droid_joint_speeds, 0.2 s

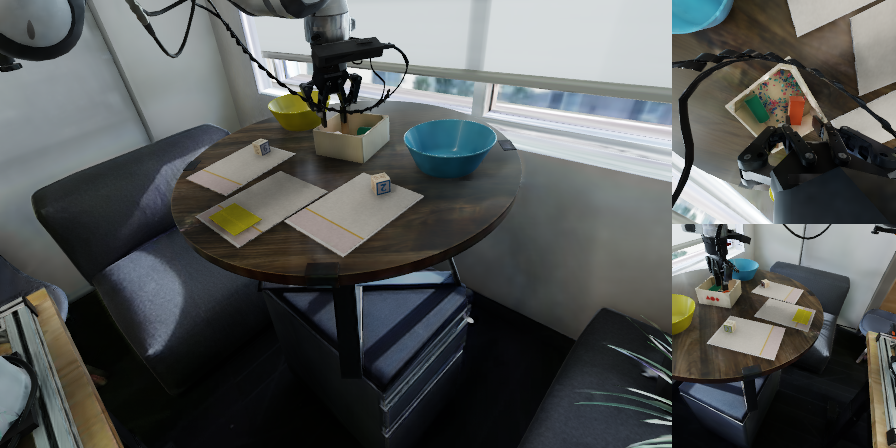R joints -4 48 8 -59 -3 108 -66, 767 23 76, -1 5 -100, -92 38 3, 45. Camera 232 -584 382, 51 62 -60, 71 -69 -11

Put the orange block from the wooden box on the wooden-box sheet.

[0.00, 0.08, 0.00, 0.09, 0.00, -0.06, -0.01, 0.50]
